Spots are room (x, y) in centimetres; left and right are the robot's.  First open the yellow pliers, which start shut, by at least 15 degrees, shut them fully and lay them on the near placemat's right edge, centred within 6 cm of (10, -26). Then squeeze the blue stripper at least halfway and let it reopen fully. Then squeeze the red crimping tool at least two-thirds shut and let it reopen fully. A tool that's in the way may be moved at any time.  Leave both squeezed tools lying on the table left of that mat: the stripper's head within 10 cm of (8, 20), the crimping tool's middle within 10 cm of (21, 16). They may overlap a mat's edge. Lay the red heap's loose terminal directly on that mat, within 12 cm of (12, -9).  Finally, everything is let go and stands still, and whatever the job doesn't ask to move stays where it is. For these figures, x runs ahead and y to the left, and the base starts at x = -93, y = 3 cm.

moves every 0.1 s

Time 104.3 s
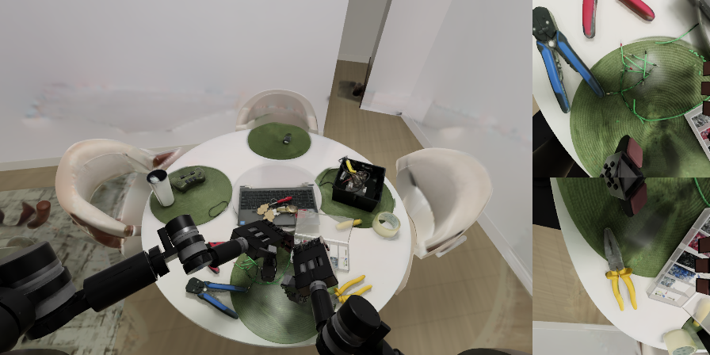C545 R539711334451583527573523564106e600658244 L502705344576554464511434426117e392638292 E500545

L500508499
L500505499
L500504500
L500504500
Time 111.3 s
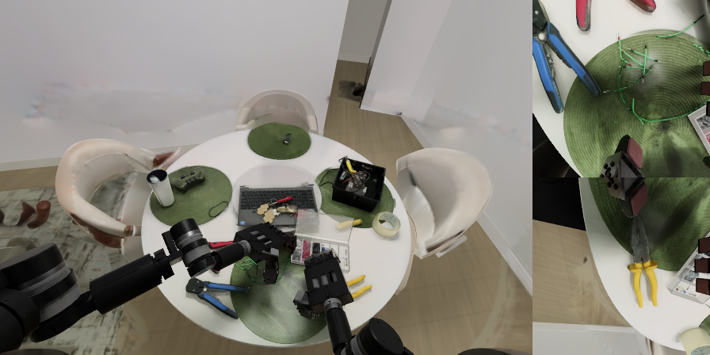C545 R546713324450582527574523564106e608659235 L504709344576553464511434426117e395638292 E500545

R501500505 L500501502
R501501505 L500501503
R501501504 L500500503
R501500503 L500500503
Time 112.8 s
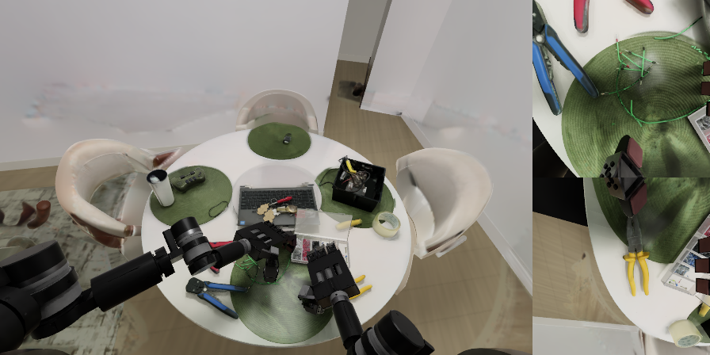C545 R548704325449583524570523568106e614659237 L504709345576554464511434426117e395638292 E500545

R503479503499495500500
R507487506498493501500
R509494509498490502500
R512496510498489501500
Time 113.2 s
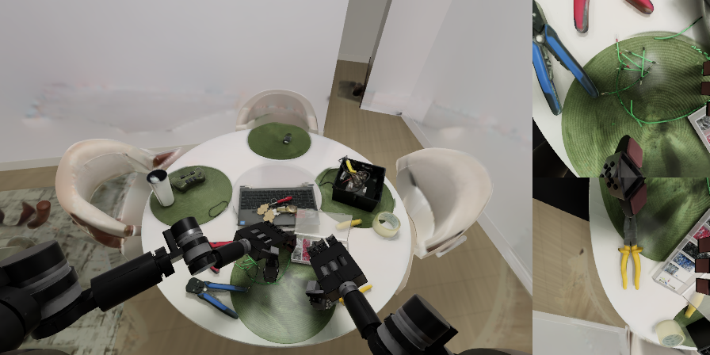C545 R551700327445582514560526576106e623658243 L504709345576554464511434426117e395638292 E500545

R512497510498488501500
R508499507499493500500
R509499507499494500500
R508499507497489501500
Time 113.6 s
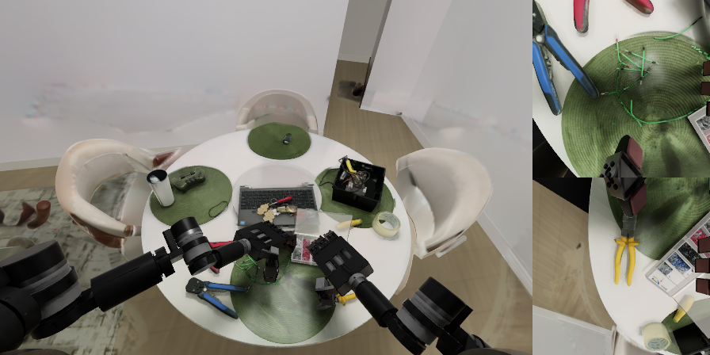C545 R554699330443582504548530583106e635654250 L504709345576554464511434426117e395638292 E500545

R509499507499493500500
R509498507499494500500
R509498507497489501500
R508499507499493500500
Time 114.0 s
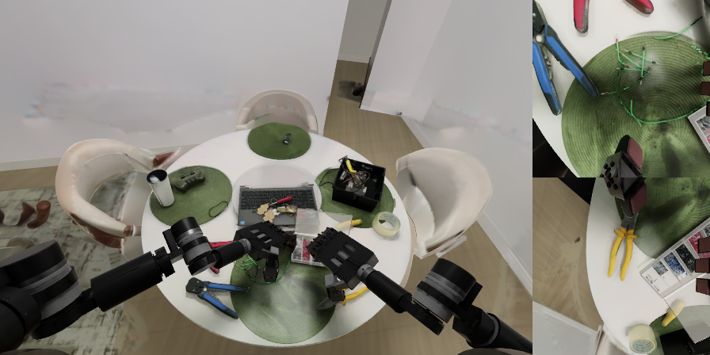C545 R558698333442582494537532587106e647649258 L504709345576554464511434426117e395638292 E500545

R509499507499493500500
R509499508498489501500
R509499508499494500500
R509499507498494500505
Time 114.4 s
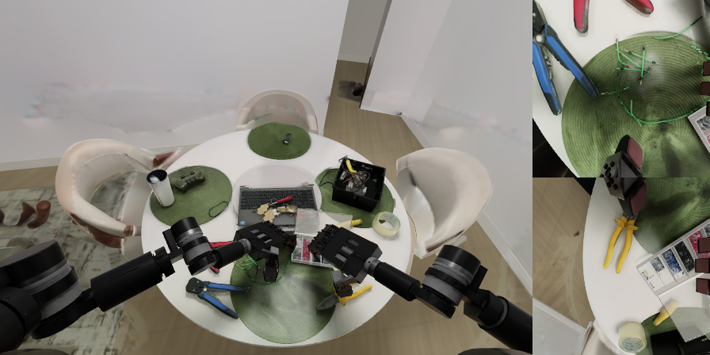C545 R561698336443581485526535590107e655642265 L504709345576554463511434426117e395638292 E500545

R509499508497489501505
R508499507499493500500
R509499507499494500500e512490506
R509499507498490501500e516482512
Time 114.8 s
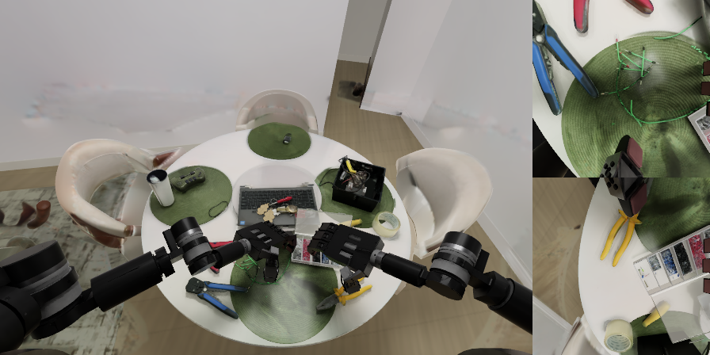C545 R564697338445580475513537592110e662635271 L504709345576554463511434426117e395638292 E500545

R507500506498494501500
R508499507498494500500
R508499506498491501500e511482513
R508498507498493501500e505495501
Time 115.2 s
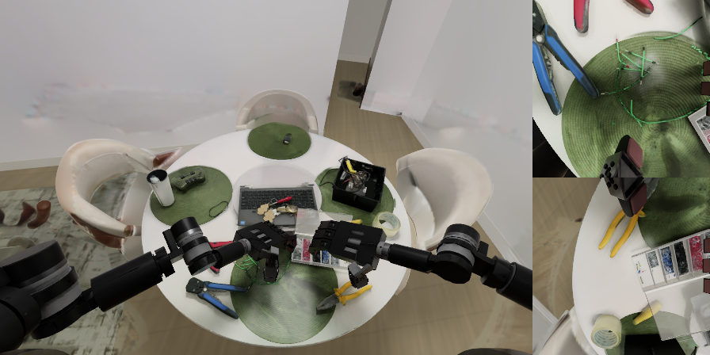C545 R567696342448579467501539592111e667628277 L504709345576554464511434426117e395638292 E500545

R506500504497494501500
R506500505498493501500
R506500504497494501500e498505497
R503500502497496501500
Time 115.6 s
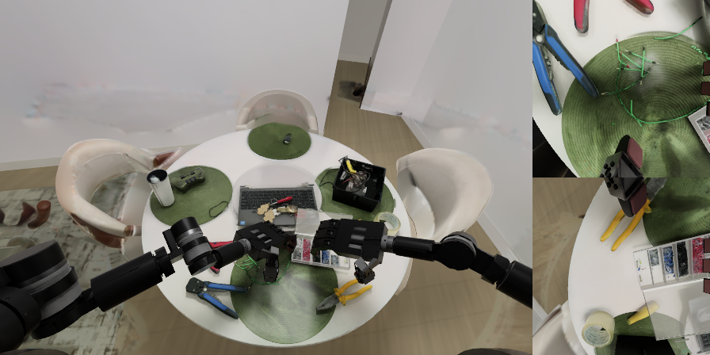C545 R570696344451578460492542591111e667628276 L504709345576554464511434426117e395638292 E500545

R502499503499496501500
R504499503499495501500e494510494
R504500502498496501500e491513492
R502500502498496501500
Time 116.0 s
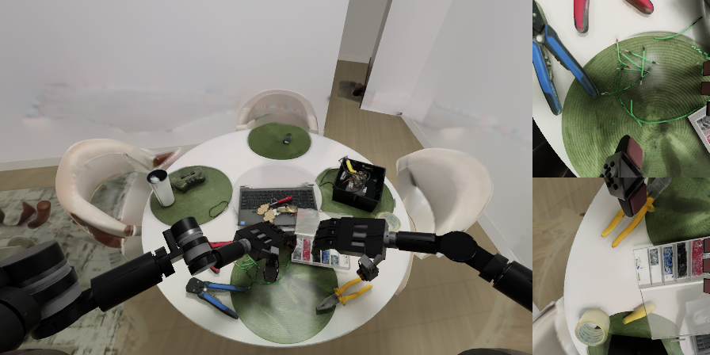C545 R572696345454576455485543589111e665631274 L504709345576554463511434426117e395638292 E500545

R502500503499496501500
R502500502e491510495
R502500501499498500500e489513493
R502500502499497500500
